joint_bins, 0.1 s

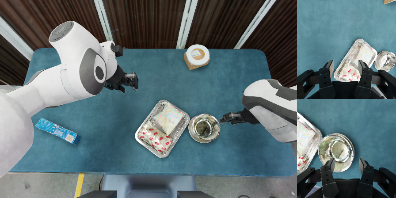R joints -17 -3 -5 -151 28 138 -91, 382 -352 126, 2 34 -94, 2 -94 -34, 50. L joints -14 -1 -1 -134 -29 135 -40, 488 64 227, 1 -36 -93, 1 -93 36, 50. Camera 199 -19 834, 37 1 -93, 0 -100 -1

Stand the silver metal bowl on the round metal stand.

128 129 128 128 127 128 128 151 128 128 128 128 128 128 128 151
